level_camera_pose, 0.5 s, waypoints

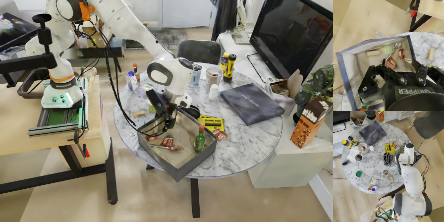R -35 750 706, -32 94 -7, -44 -8 90, 88. Camera 907, 0 68 73, 100 1 0
R491687427468594493456492590088

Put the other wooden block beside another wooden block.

R499700403475596487449498586088
